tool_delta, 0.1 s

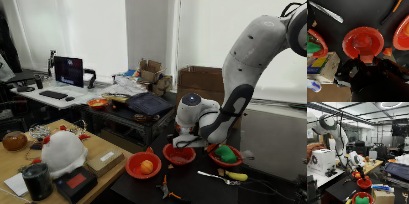R 137 515 685, -2 91 40, -100 0 -6, 48. Camera 611, 0 37 93, 100 -1 0

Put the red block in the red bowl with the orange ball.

R498502501500499500461
